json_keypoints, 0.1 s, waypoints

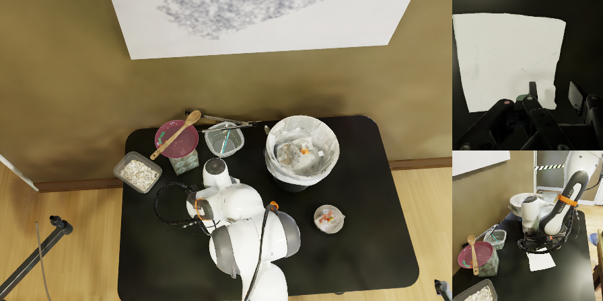R 517 141 94, -2 2 -100, 80 60 0, 40. Camera -23 97 1602, 46 0 -89, 0 -100 0
{"arm": {"points": [519.1, 139.4, 213.8, 493.0, 123.3, 93.9, 541.5, 159.3, 93.7]}}

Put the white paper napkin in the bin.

{"arm": {"points": [530.2, 149.2, 180.3, 504.7, 132.4, 60.5, 553.4, 167.3, 60.2]}}
